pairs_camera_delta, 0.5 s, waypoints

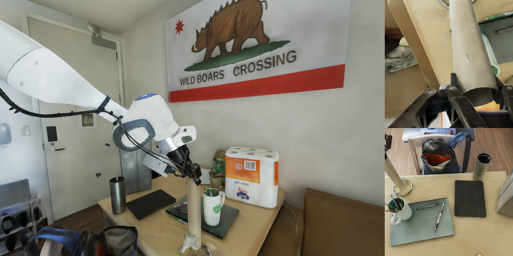R 6 192 574, 40 82 40, -61 -8 78, 43. Camera 568, -2 -99 -11

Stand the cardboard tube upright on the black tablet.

position x=-7 y=-210 z=-29 rotation rx=-0.5 ry=+0.6 rz=+0.6 grip=-40
